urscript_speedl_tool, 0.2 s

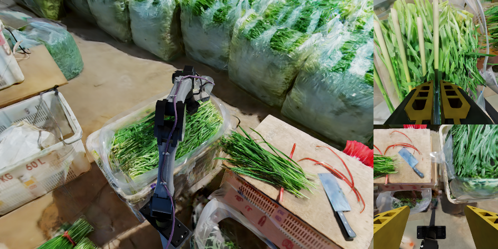R 574 604 131, 32 88 35, 74 0 -68, 93. L 19 780 825, 16 96 24, 53 12 -84, 7. Camera 929, 0 73 69, 100 0 0

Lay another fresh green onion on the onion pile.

speedl(in_tool([0.000, 0.000, 0.000, 0.00, 0.00, 0.00]), a=5) # right
rq_move(0) # right
speedl(in_tool([0.000, 0.003, 0.004, 0.02, -0.02, 0.01]), a=5) # left
rq_move(242) # left
